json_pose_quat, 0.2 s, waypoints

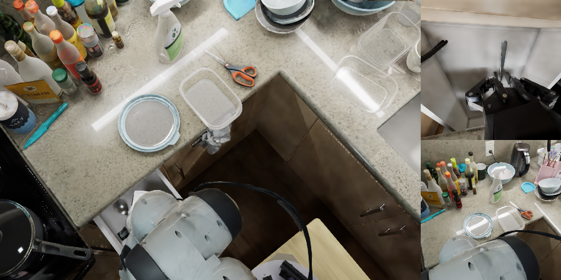R 463 88 -112, 23 14 -96, -5 99 13, 30. Camera 221 -22 1258, 22 -17 -96, -62 -78 0
{"arm": {"position": [0.463, 0.088, -0.112], "rotation": [0.118, -0.017, 0.990, 0.070], "gripper": 0.030}}

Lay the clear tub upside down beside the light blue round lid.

{"arm": {"position": [0.454, 0.084, -0.070], "rotation": [0.072, 0.039, 0.996, 0.039]}}
